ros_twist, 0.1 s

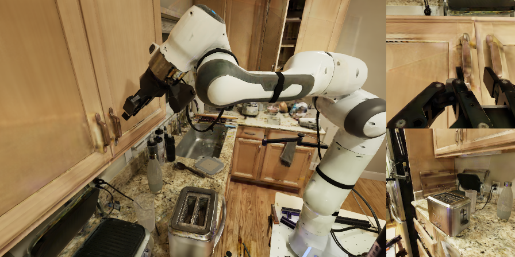R 614 295 654, 69 9 -72, -14 99 0, 33. Camera 225 684 848, 38 -82 -43, -91 -42 0

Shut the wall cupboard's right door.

twist: {linear: {x: 0.000, y: 0.000, z: 0.000}, angular: {x: 0.00, y: 0.00, z: 0.00}}
gripper: {position: 0.033}
